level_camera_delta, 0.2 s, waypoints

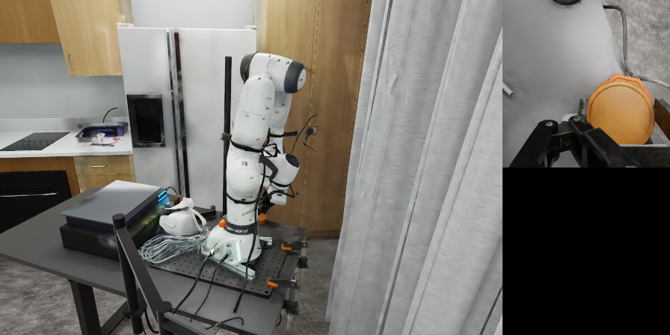R 36 738 1270, -38 89 27, 60 1 80, 67. Camera 769, 0 37 93, 100 0 0

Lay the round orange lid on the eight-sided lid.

R495514512502501502460
